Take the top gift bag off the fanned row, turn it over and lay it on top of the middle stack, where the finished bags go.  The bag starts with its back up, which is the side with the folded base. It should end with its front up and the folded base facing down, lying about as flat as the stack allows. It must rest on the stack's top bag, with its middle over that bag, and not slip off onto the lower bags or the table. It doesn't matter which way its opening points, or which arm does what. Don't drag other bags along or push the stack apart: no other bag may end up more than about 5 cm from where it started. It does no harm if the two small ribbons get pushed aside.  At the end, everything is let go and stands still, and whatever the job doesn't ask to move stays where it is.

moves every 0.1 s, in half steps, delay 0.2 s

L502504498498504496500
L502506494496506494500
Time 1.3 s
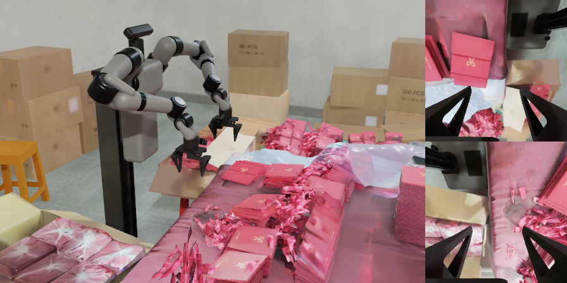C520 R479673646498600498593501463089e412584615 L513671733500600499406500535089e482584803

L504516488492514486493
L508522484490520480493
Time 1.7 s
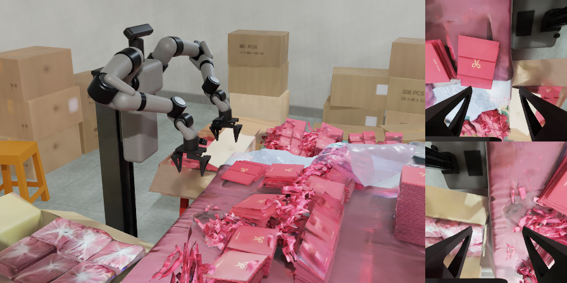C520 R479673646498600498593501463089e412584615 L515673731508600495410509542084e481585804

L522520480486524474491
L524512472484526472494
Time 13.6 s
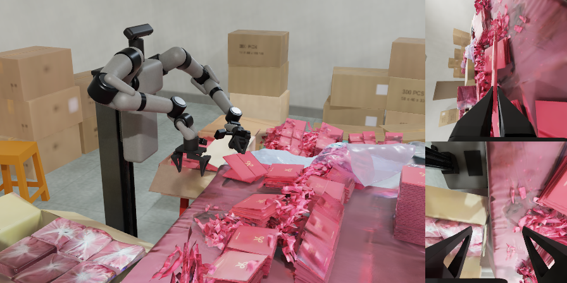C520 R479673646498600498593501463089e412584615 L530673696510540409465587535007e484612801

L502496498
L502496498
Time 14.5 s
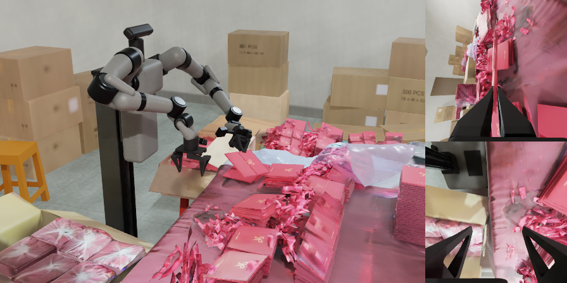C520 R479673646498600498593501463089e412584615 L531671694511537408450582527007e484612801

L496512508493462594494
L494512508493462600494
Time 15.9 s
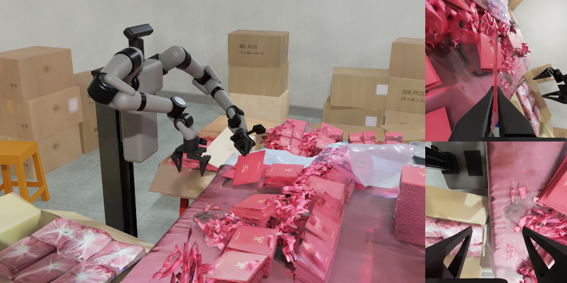C520 R479673646498600498593501463089e412584615 L534674689507535407438429469007e487614798

L517508434482510520494
L517508440484508518494
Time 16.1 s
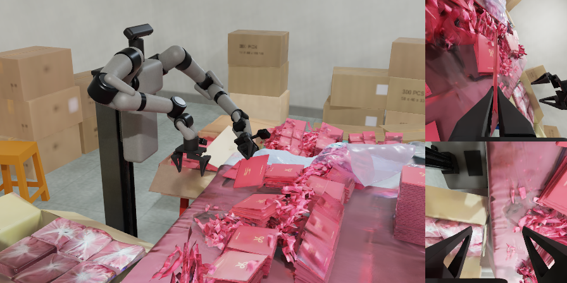C520 R479673646498600498593501463089e412584615 L536675683501530405443422475007e490620791

L513504436484508518494
L519506434482510520494
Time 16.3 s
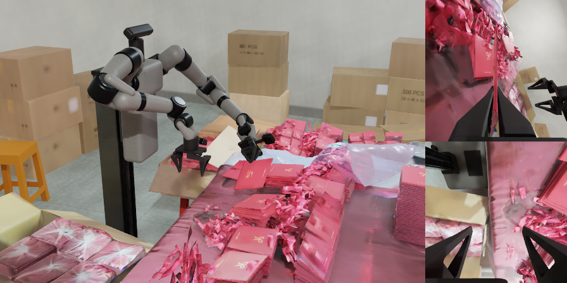C520 R479673646498600498593501463089e412584615 L539677678498526403447418479007e491623786

L517506440484510518494
L511512442488508516494
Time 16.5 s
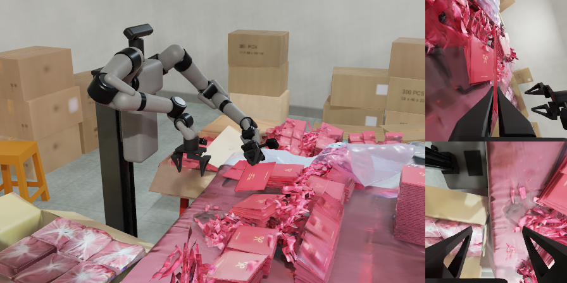C520 R479673646498600498593501463089e412584615 L542678671494519402454412486007e494627777

L511518448490506512494
L507518458490506510494
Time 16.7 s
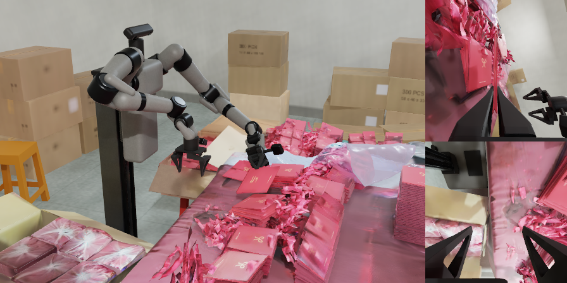C520 R479673646498600498593501463089e412584615 L543679667491516402458410489007e495628770

L500520470494506506494
L500522478
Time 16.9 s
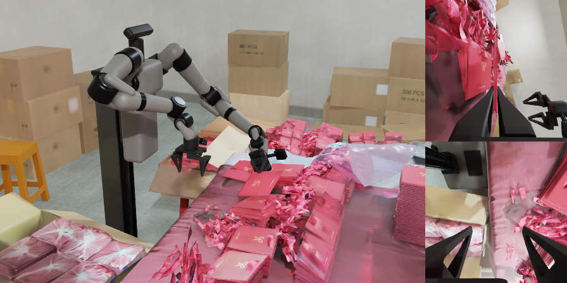C520 R479673646498600498593501463089e412584615 L545681662490512401461408493007e496629763

L500520484
L500516488
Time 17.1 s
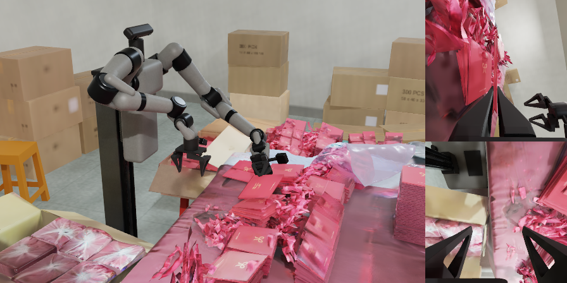C520 R479673646498600498593501463089e412584615 L546683660488511401462407495007e497629757

L500512490
L500510492
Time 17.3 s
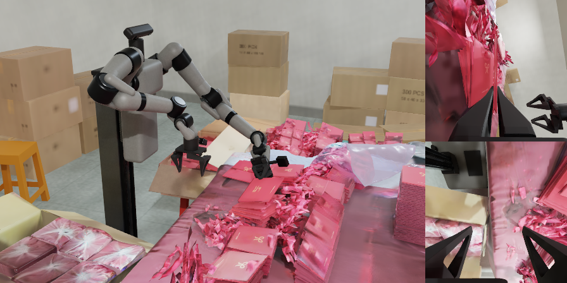C520 R479673646498600498593501463089e412584615 L546686659488511401463407494007e497629753

L498504496
L498504498
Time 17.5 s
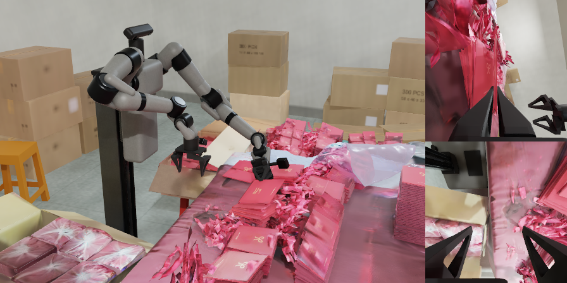C520 R479673646498600498593501463089e412584615 L546687658488511401463407495007e497629751

L500508498
L500510496
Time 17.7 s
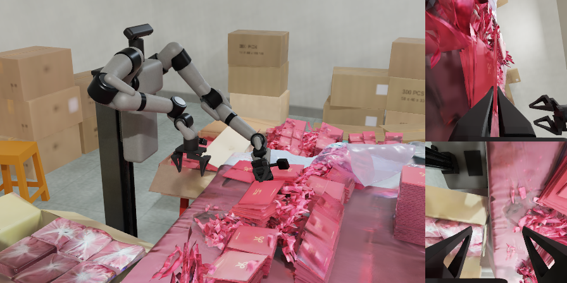C520 R479673646498600498593501463089e412584615 L546688658488511401463407495007e497629750

L500510494
L498508496
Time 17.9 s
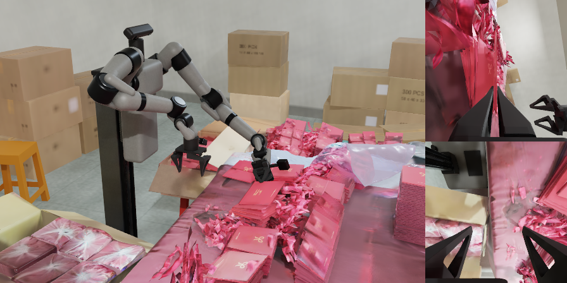C520 R479673646498600498593501463089e412584615 L547689657488510401463407495007e497628748

L498504498
L496504500
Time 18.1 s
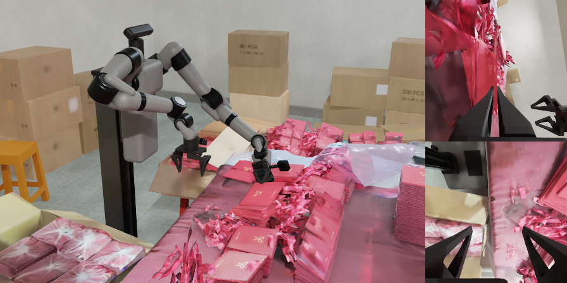C520 R479673646498600498593501463089e412584615 L547689657488510401463407495007e498628746

L498502502
L498504502
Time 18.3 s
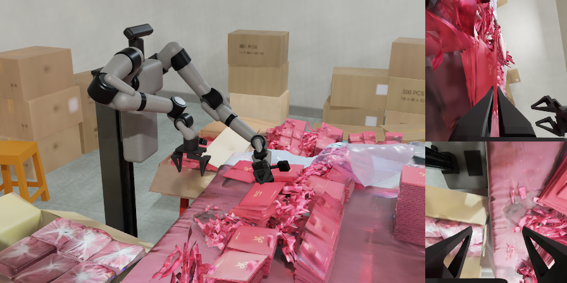C520 R479673646498600498593501463089e412584615 L547689656488510401463407495007e498628746

L498504504
hold
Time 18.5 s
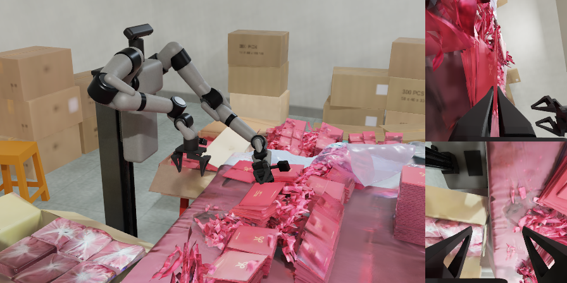C520 R479673646498600498593501463089e412584615 L547689656488510401463407495007e498628746

hold
L498502502500500502540
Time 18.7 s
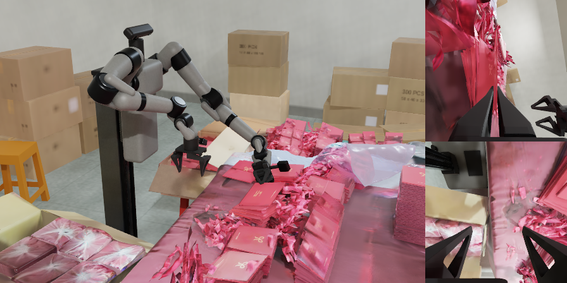C520 R479673646498600498593501463089e412584615 L547689656487510401463407495007e498628745

L498500500500500502540
L500500500500500500540
